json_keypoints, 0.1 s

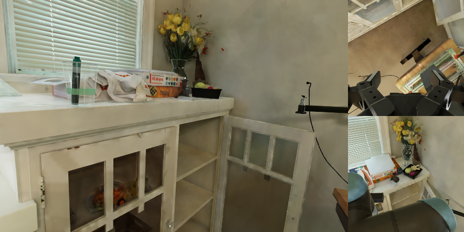R 331 -3 702, -1 0 -100, -66 -75 1, 85. Camera 389 492 466, 40 -90 -17, -91 -42 6
{"arm": {"points": [332.8, -3.0, 821.9, 366.0, 36.9, 701.6, 296.6, -42.0, 702.2]}}

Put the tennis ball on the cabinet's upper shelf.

{"arm": {"points": [341.9, -22.6, 816.4, 376.2, 16.7, 696.3, 306.9, -62.2, 696.5]}}
